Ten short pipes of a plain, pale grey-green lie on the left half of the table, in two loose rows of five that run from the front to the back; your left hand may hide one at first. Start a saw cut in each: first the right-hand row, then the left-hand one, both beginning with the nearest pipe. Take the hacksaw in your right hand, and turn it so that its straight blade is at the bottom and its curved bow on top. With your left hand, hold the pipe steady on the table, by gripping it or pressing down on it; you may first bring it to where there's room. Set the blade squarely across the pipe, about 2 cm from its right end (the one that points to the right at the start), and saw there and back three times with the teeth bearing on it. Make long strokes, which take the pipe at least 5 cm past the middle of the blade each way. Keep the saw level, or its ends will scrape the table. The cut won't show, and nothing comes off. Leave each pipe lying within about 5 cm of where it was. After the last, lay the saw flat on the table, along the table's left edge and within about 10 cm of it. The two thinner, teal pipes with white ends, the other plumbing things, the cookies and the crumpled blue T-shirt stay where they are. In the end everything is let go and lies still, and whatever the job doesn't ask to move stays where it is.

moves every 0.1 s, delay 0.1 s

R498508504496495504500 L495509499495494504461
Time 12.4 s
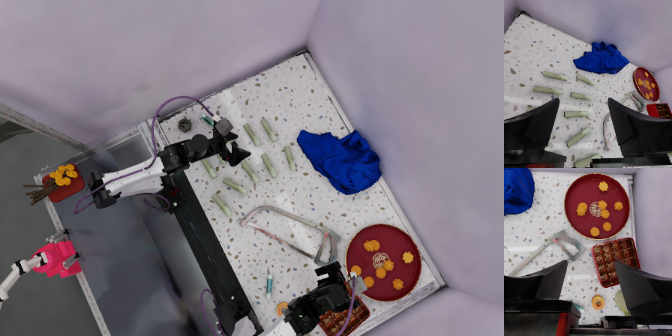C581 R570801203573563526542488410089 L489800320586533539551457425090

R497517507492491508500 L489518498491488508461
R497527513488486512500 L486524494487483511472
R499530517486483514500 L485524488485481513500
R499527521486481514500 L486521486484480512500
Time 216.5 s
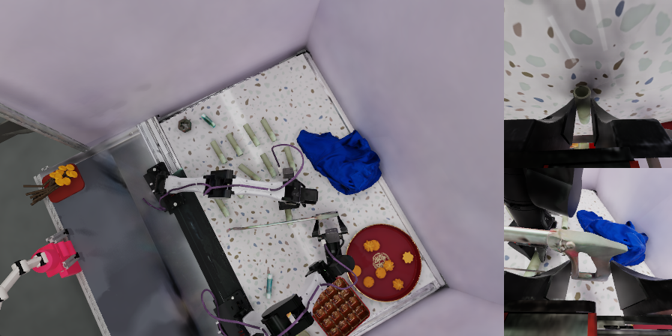C581 R566832259486510599596475516071 L532862268502600502599498514025

R498506497 L502503497
R500502498 L501503498
L501503498
L500503498
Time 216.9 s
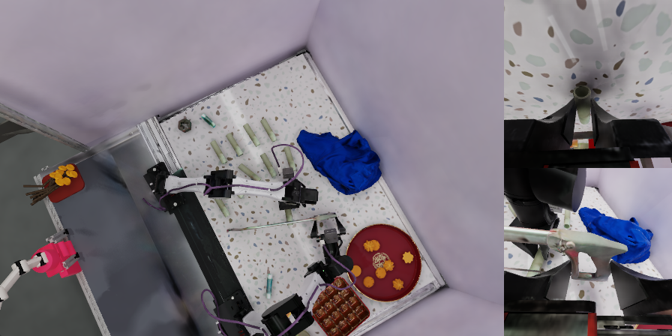C581 R565834258486511598596477516071 L532862268501600501599498514025

L500503498
L501503498
L500503498
L500503498
R499505502501500499490 L501503498
R498509503 L500503498
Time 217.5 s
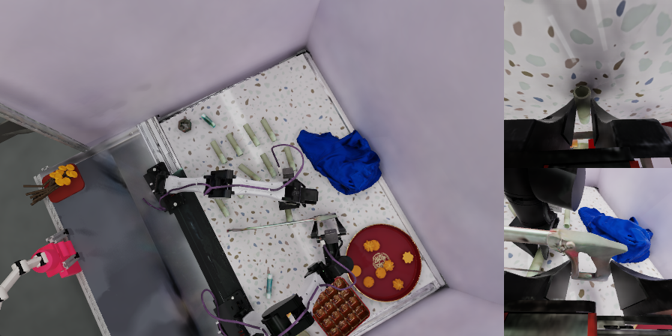C581 R565834258486511598596477516071 L532862268501600501599498515025

R498513502 L500503498
R498514502 L500503498
R499511502499501499490 L500503498
R500509502 L500503498
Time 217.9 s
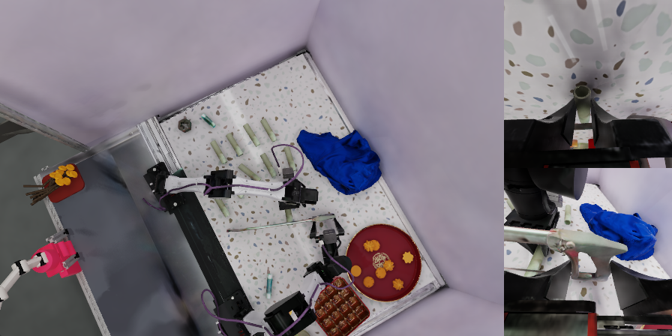C581 R565838257486511598596478516071 L532862268501600501599498515025

R509508503499502496490 L500503498
R519506503499503495490 L500503498
R533506505499503495490 L500503498
R547506506499503495490 L500503498
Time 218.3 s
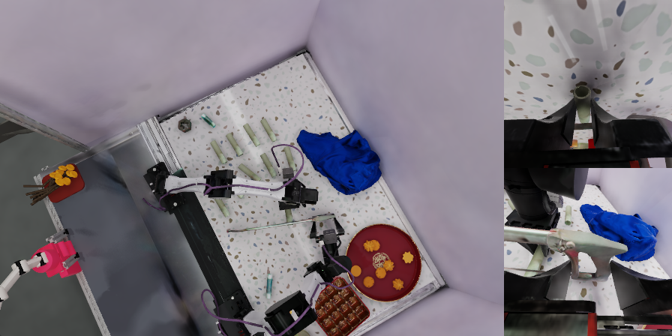C581 R565838258484510598596479518071 L532862268501600501599498515025

R554505504499505494490 L500503498
R561503503499507492490 L500503498
R560501503499507490490 L500503498
R558500505499506490490 L500503498
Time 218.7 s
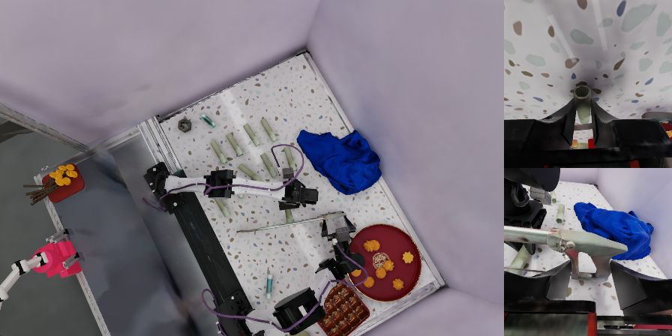C581 R576840260483510598597481518071 L532862268501600501599498515025

R558498505500505489490 L500503498
R558497505500505488490 L500503498
R554497504500505488490 L500503498
R545496504500504489490 L500503498
